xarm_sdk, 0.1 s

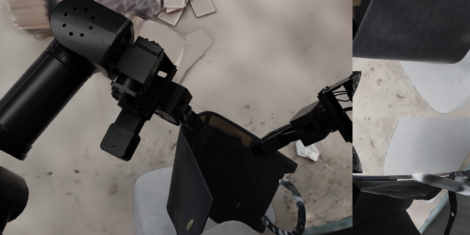R 330 -196 238, -1 69 -73, -43 65 62, 7. L 404 -67 275, -11 -27 -96, 68 68 -27, 30. Camera 142 16 1103, 32 -8 -94, -24 -97 0
right.set_servo_cartesian([329.7, -196.2, 238.3, 139.5, 17.0, -160.3])
right.set_gripper_position(60)
left.set_servo_cartesian([403.6, -67.3, 275.1, -164.3, 6.4, 136.7])
left.set_gripper_position(277)

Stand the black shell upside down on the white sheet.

right.set_servo_cartesian([333.8, -196.2, 239.7, 139.4, 17.3, -160.4])
right.set_gripper_position(0)
left.set_servo_cartesian([400.6, -65.2, 288.9, -164.0, 5.4, 136.2])
left.set_gripper_position(353)
